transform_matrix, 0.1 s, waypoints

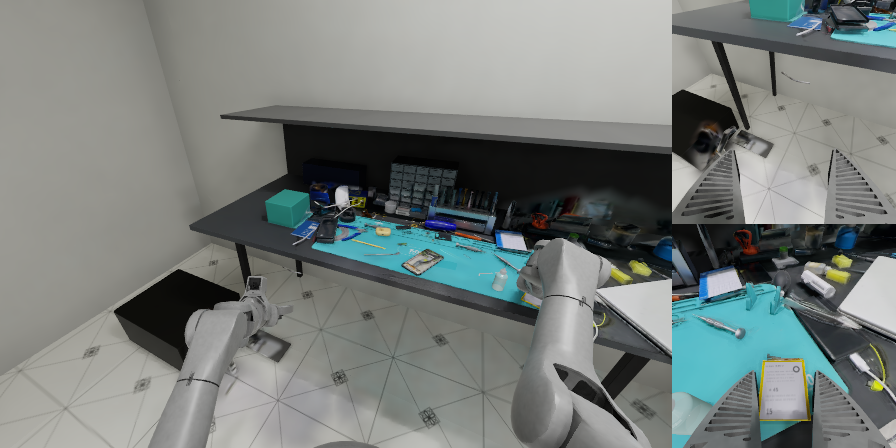R 483 -562 23, 48 -51 -71, -73 -69 0, 74. L 502 240 -55, 74 1 -67, 1 -100 0, 119. Base. Camera -112 22 601, 87 1 -49, 1 -100 -1
right matrix: 0.489 -0.728 0.480 0.483 -0.520 -0.685 -0.510 -0.562 0.701 0.000 -0.714 0.023; gripper: 0.074
left matrix: 0.670 0.006 0.742 0.502 0.001 -1.000 0.008 0.240 0.742 -0.004 -0.670 -0.055; gripper: 0.119
base: 0.000 0.000 0.000

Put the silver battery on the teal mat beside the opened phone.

right matrix: 0.489 -0.727 0.482 0.482 -0.514 -0.687 -0.514 -0.562 0.705 0.004 -0.709 0.020; gripper: 0.058
left matrix: 0.671 0.006 0.742 0.502 0.001 -1.000 0.008 0.240 0.742 -0.004 -0.671 -0.056
